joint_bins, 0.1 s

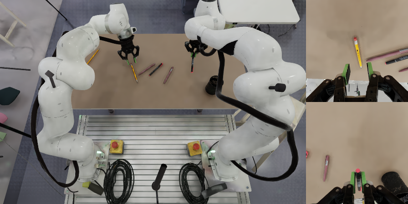R joints 12 12 4 -105 2 111 24, 558 -238 137, -13 1 -99, -13 -99 0, 10. L joints -10 35 -9 -81 -11 93 -34, 559 151 66, -45 -15 -88, 31 -95 0, 36. Camera -146 5 1041, 40 1 -92, 0 -100 -1

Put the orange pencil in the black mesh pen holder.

129 112 128 110 121 142 147 1 128 128 128 128 128 128 128 115
